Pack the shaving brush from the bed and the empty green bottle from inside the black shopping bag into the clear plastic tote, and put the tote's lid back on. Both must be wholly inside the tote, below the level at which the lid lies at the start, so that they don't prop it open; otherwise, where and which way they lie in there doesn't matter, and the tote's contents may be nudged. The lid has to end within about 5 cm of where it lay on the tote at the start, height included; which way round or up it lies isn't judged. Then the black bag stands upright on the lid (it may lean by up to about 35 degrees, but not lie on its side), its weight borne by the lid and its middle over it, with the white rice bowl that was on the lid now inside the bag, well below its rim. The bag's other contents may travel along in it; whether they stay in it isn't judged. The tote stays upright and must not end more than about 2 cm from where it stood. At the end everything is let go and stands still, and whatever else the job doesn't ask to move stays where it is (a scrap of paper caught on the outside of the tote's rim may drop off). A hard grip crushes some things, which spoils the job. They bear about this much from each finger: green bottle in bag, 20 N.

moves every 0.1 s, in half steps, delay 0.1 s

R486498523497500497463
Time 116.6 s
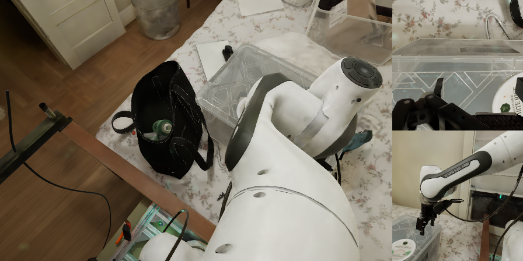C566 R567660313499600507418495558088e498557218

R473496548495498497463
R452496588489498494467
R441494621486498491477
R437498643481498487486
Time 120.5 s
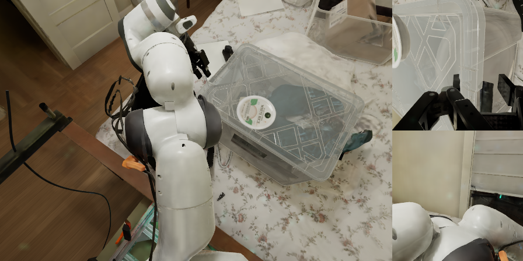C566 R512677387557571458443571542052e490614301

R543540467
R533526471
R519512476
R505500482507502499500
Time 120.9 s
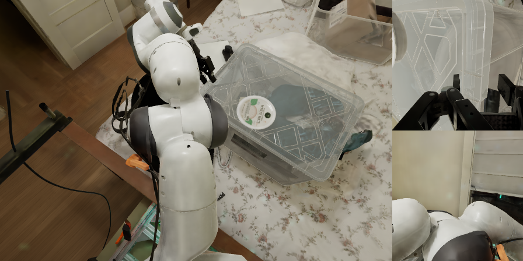C566 R517682385557569456443572540052e493611301

R499496487507502499500
R496498490507502499500
R498502486
R498510483
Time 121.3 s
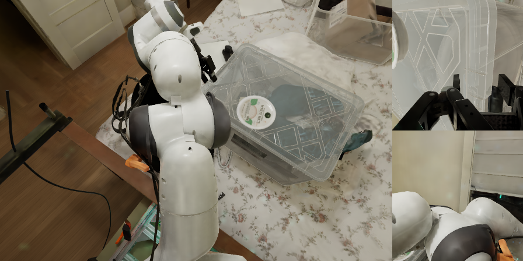C566 R518680385558570458444571543052e494608299

R497520479
R496526480493500501500
R495524486494500502500
R496516493
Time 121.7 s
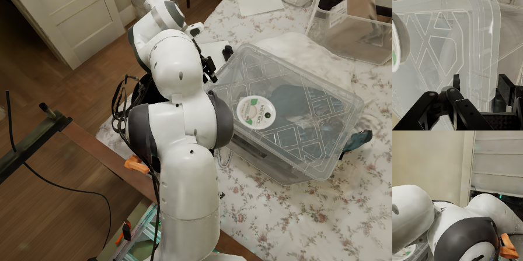C566 R519681383558570458445571543052e495605298

R497506500
hold
R498498504
R498498504
R498498504
R498498504
R498498504
R497498503
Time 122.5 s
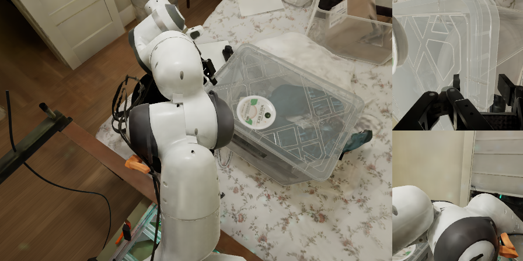C566 R518682382557570458444571543052e495605298

hold
hold
hold
R500502500499500498460
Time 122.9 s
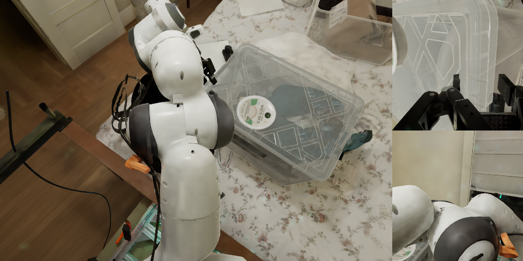C566 R518682383557571458444571543052e495605298

R500502500499500498460
R500502500499500498460
R500502500499500498461
R500502500499500498471
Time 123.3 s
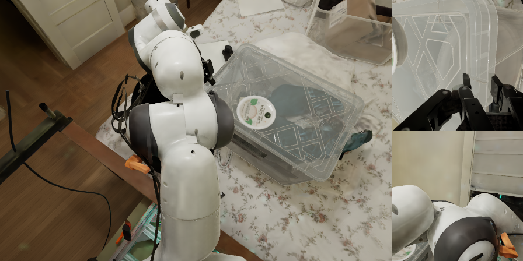C566 R518682383557571458444571543028e495605298

R500502500499500498473
R500502500499500498474
R502502499499500498475
hold
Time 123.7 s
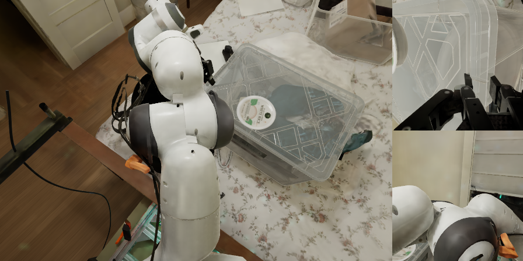C566 R518682383557571458444571543025e495605298

hold
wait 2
R494486505499498498490
R488470511497498497490
R486454512495498494490
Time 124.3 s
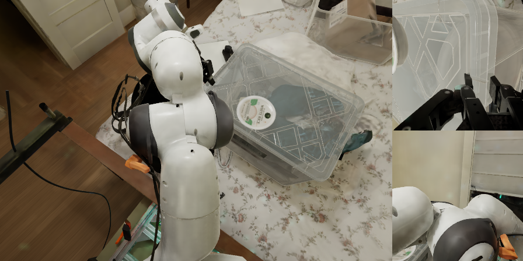C566 R518682383557570457444571543025e494606298

R489438515495496491490
R492446515499496493490
R496458514500496494490
R502468514
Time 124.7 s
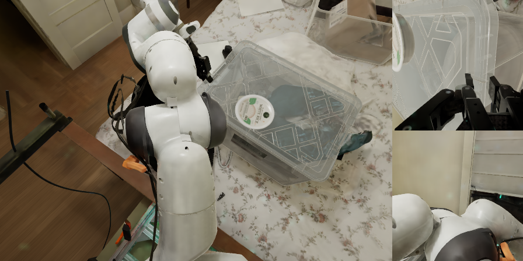C566 R516677383559567455446574540023e492609300

R508472512
R508474512
R506474510
R506476510
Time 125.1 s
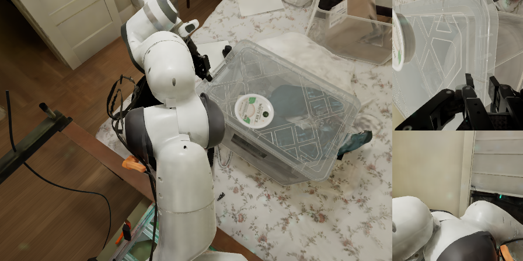C566 R515677383559567455446574539023e491610300

R505484506
R503492503
hold
hold
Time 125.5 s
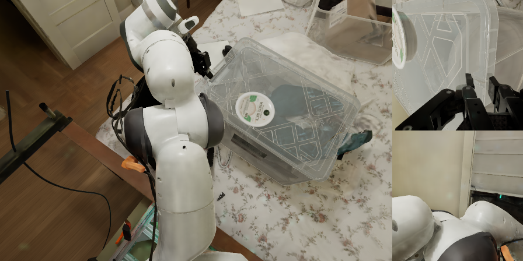C566 R516674384560567456446574540022e491610300

hold
R522500483
R543500467
R577500443
R606500421
R623500400
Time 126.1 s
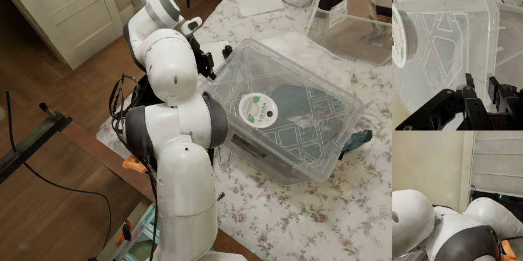C566 R521674383561566456446575539022e493606298

R627500386
R621504378499500498490
R617508373
R613512374499498496490
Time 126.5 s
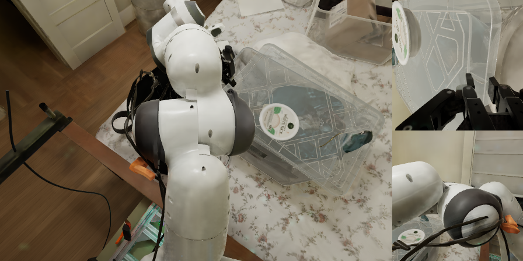C566 R539673373560566455447575539022e502592291

R610516374
R600516383500498497490
R588518391499498498490
R569518405
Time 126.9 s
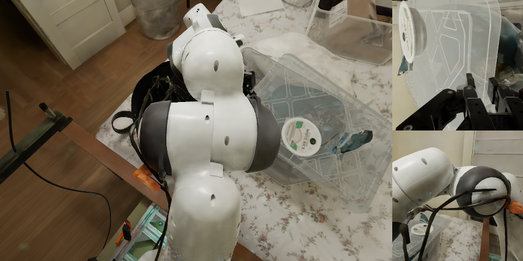C566 R556673360562563454450578538020e508582283

R552518420
R528518441
R511518455
R499520466
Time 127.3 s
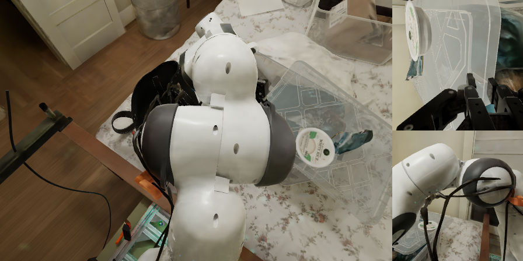C566 R565672353564561453451579537018e510578278

R495522470
R495524473
R495524473
R495522476
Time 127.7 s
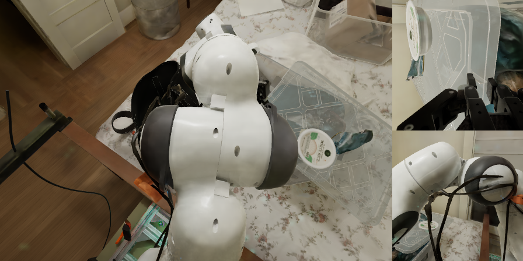C566 R566672352564561454450579536018e510577276

R493522477
R494522481
R492520485
R492516491
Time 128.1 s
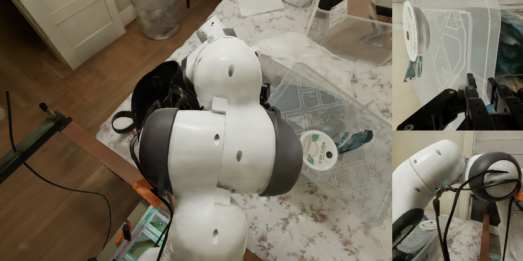C566 R566673350564563455449578537018e510575274

R492510497
R493506498
R493504501
R493504501
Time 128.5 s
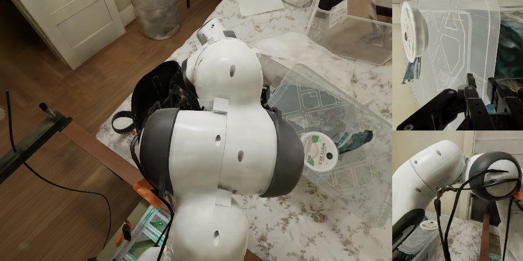C566 R566674349563563455449578537018e510575274

R493504501
R493504501
R494502502
R496502501
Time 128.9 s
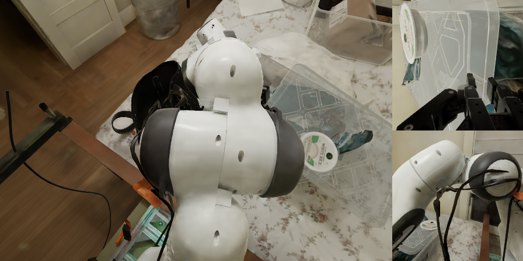C566 R565675349563563455449577538018e510575274

R497502503
R497500503
R497500503
R497498503
R498498504
R498498504
R498498504
R498498504
R498496504499500498528
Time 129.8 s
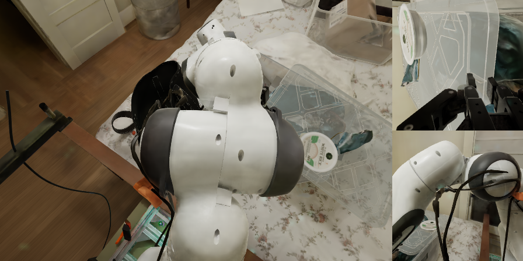C566 R565675348562564454449577538018e510575274

R498496504499500498528
R498496504499498498527
R508490503499496496519
R516486500498496494510
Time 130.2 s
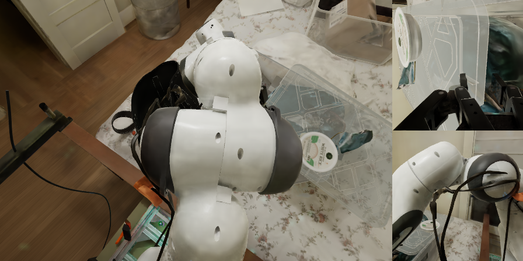C566 R563677349561565454448576539041e510576275

R518486500498496494500
R518486500498496494500
R518488500499496496500
R513492499
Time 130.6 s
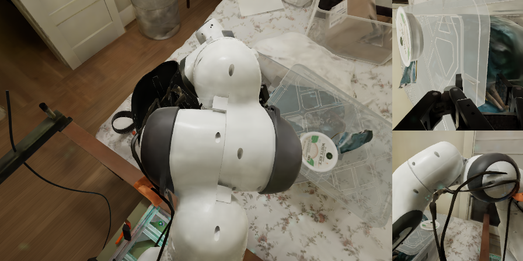C566 R564676349562564454449577538046e510576275

R507494499
R502496499
hold
R484482509
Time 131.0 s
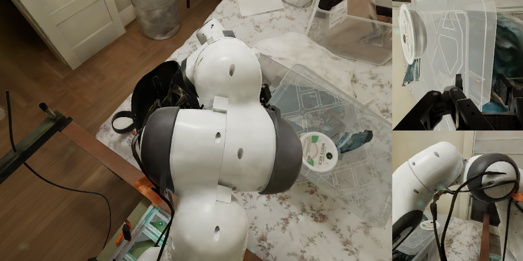C566 R565675349563563454450578538046e510576275

R469468519
R442448534504500499500
R419436544511504498500
R396450536534514494500
